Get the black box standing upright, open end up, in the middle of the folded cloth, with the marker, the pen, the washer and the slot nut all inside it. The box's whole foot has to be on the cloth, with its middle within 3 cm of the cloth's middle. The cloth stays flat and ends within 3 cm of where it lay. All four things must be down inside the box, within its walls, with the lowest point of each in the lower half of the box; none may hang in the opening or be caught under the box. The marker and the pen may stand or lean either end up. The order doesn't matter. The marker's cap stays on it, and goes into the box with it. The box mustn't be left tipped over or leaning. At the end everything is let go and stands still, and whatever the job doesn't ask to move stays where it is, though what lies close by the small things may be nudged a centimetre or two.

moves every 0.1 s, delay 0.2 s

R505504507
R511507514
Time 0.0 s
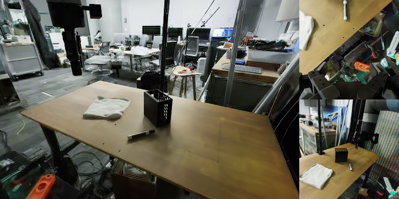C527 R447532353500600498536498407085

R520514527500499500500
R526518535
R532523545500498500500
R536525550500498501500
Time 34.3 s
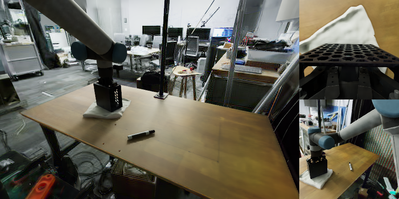C527 R441587434500600500578500438030

R500441498
R501440496500500501500
R508453475498501503492
R517467456496503505492
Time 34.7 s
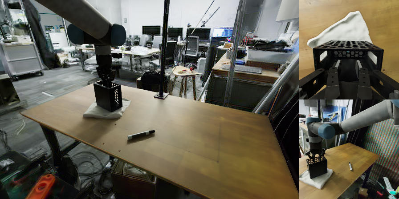C527 R441568434500600499579500438030

R523486438494504506493
R525496435493504507500
R526508432492505508500
R526511433492505509500
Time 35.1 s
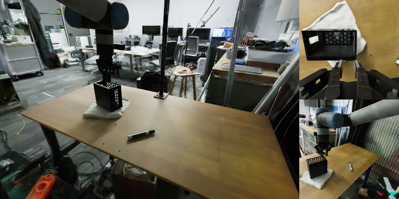C527 R448561415492599493576501435023

R526515434492506509500
R526516434492505510500
R526517434491506510500
R525517433491505510500
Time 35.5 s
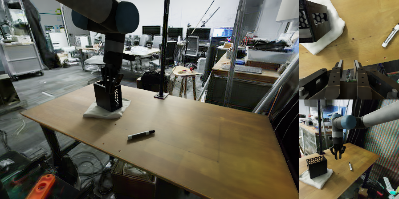C527 R457567390480596483571503430023

R525517433491505509500
R525517433492505509500
R526517434492506509500
R526517433491506509500
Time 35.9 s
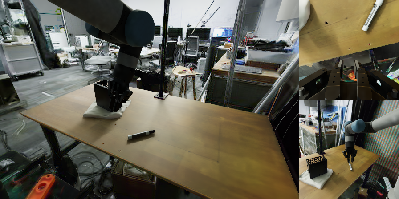C527 R466574366467591474567503426023

R525518434491505509500
R524519433491505510500
R521521438492505509500
R519522442493505508500
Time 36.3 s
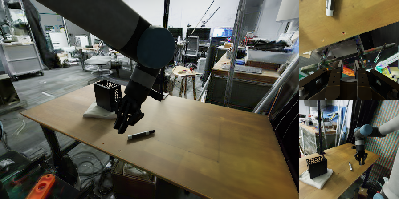C527 R475580342455583467561502421023

R514523451494503506500
R511524455495503505500
R508526460496502504500
R507528461497502504500
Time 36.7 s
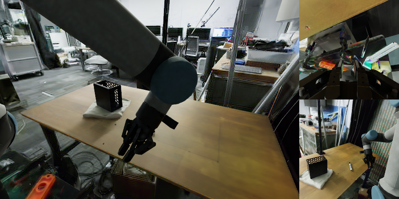C527 R480589323446576463557501418023

R505524469498502503500
R504519475498502502500
R502509487
R501504493
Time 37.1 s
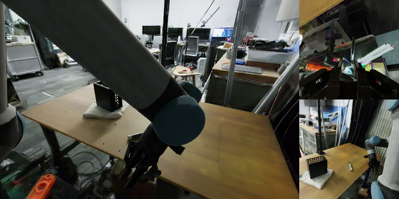C527 R482597312443573462555500417023

hold
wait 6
R498507499
R496514497500499500500
R493522496
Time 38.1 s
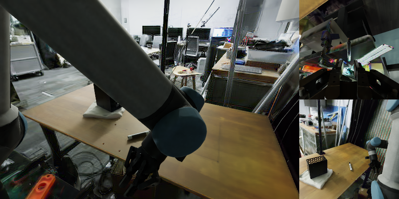C527 R482599310442572462555500416023

R492525495500498500500
R491525495
R492522495500498501500
R495516497
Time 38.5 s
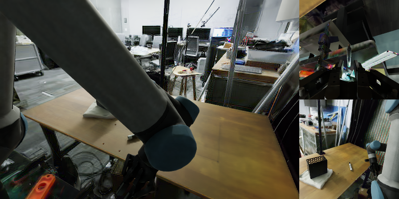C527 R480607308443572461557500418023

R498512499
R500506500
R500503500
hold
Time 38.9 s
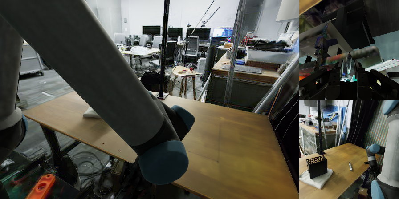C527 R478612308443572460557500418023

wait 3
R500501500
R500502500
R500502500500500500477
R500501500500500500477
R500500500500500500479
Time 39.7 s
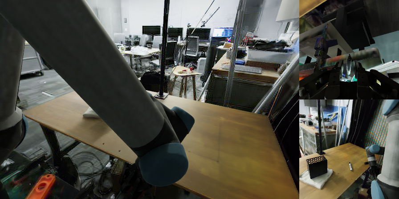C527 R478613308443572460557500418021

R500500500500500500490
R500500500500500500490
R500500500500500500490
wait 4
R502490502
R504480504
R510466508
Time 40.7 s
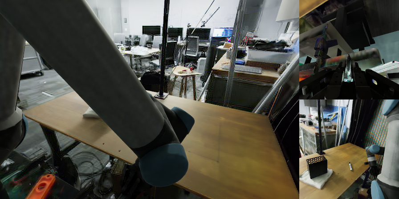C527 R478612308443572460557500418010

R514460512
R510457523502499497490
R503459531504499494490
R491461546508498491490
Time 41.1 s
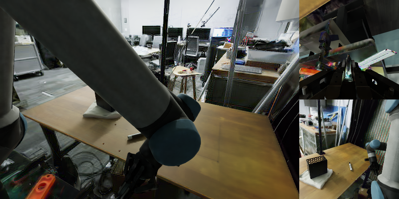C527 R482599311443572461557501418010

R484462555510497489490
R478464562512496487490
R476464562512496487490
R476465562512496487490
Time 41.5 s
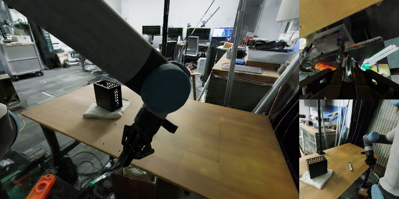C527 R478586329454583468560502420010

R475465562511496488490
R476465562512497487490
R476464563512497487490
R476463563512496487490
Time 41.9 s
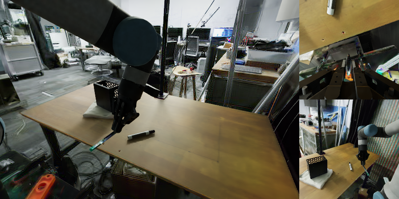C527 R469573351468592479564504423010

R476463563512496487490
R476463562512496487490
R476463563512497487490
R475463563512496488490
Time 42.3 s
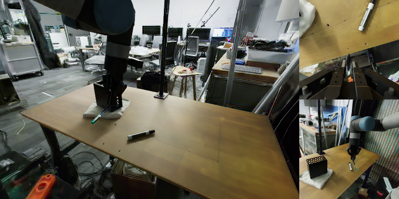C527 R461561374485599492567505426010

R475463563513496488490
R474465563513496487490
R474468564513496486490
R475475561513496487490
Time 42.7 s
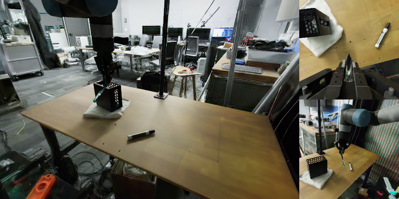C527 R453548396500600507571505430010

R476481557513496487490
R477488553512497487490
R478492553512496487490
R479496552513496487490
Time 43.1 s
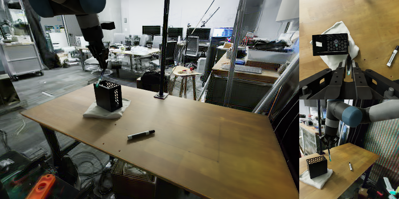C527 R445541417517596523575503434010

R478499551513496487490
R481500540510497489490
R485500531508497492490
R491499515504498496490
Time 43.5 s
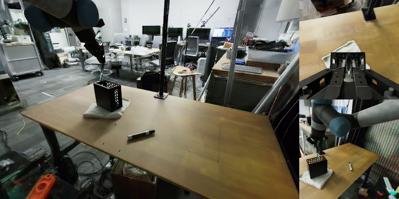C527 R438541435530587538578500437010

R494499507
R496499501
R497498502
R497498502
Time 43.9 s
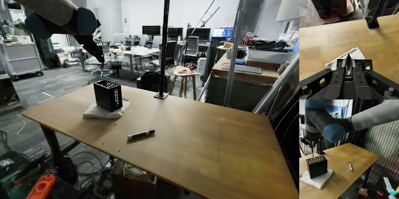C527 R437541438533585541579500438010

R497499501
R498500500
hold
hold
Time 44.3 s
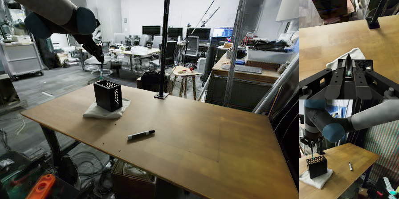C527 R436541439533585542579500438010

hold
R500508500
R500517500
R500531500
R500538500
R500544500
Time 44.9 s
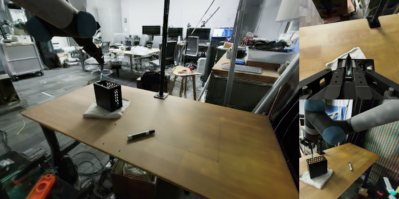C527 R436546439533585542579500438010

R500544500
R500543499
R500541499
R500533499
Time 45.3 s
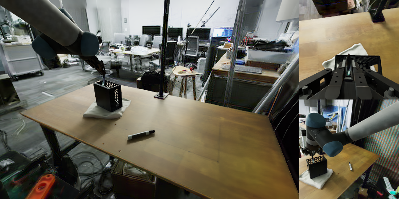C527 R436561439533585542579500438010

R500525499
R500517499
R500516499
R500510500
